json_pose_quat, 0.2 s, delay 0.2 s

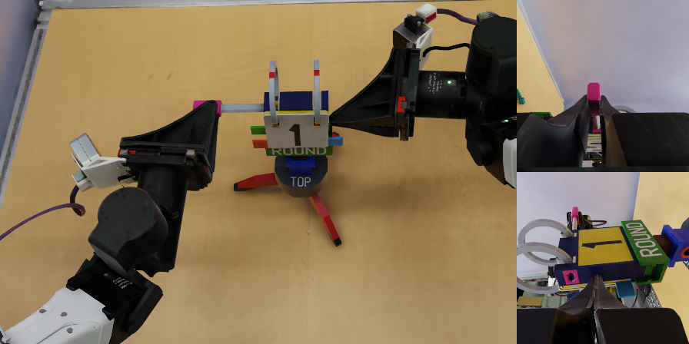R 383 -17 221, 13 99 -10, 0 -10 -99, 0. L 371 147 244, 100 -5 0, 0 1 100, 12. Camera 2 -2 854, 43 12 -90, 6 -99 -10
{"right": {"position": [0.383, -0.017, 0.221], "rotation": [0.669, -0.740, 0.044, -0.050], "gripper": 0.000}, "left": {"position": [0.371, 0.147, 0.244], "rotation": [0.515, 0.508, 0.491, 0.486], "gripper": 0.012}}

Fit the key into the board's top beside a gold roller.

{"left": {"position": [0.371, 0.132, 0.244], "rotation": [0.516, 0.509, 0.489, 0.486], "gripper": 0.000}}
